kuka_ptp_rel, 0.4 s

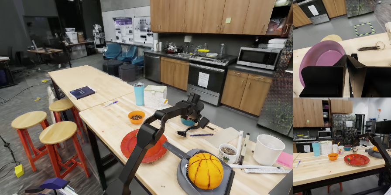R joints 1 137 123 -25 -3 16, 652 20 71, 77 6 -63, -12 -96 -24, 0. Camera -121 -329 613, 63 64 -44, 70 -71 -4

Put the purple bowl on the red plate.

PTP_REL {A1 -0.02, A2 -0.25, A3 7.07, A4 -7.39, A5 -0.01, A6 -0.03}
